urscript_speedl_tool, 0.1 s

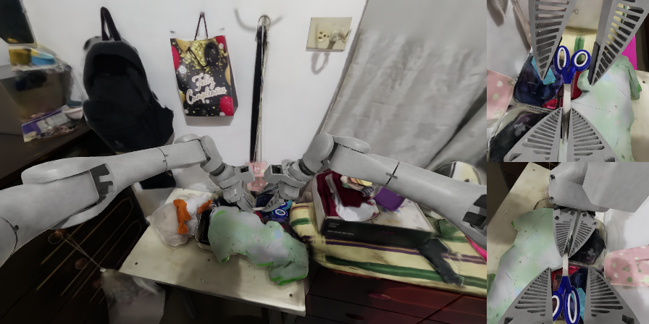R 85 567 526, -42 87 26, -4 -30 95, 64. L 28 621 532, 47 88 6, 2 5 -100, 11. Base. Camera 766, 0 59 81, 100 0 0

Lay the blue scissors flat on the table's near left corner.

speedl(in_tool([0.001, 0.000, -0.010, 0.00, 0.00, 0.00]), a=5) # right
rq_move(116) # right
speedl(in_tool([0.000, 0.000, 0.000, 0.00, 0.00, 0.00]), a=5) # left
rq_move(252) # left
set_base([0.000, 0.000, 0.00])
